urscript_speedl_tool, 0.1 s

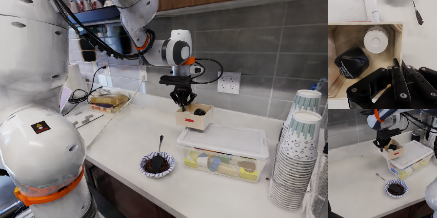R 66 349 779, 0 100 -2, -85 1 52, 5. Camera 540, -3 40 92, 100 7 0

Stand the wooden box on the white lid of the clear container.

speedl(in_tool([0.061, -0.128, 0.008, -0.02, -0.02, -0.22]), a=5)
rq_move(254)
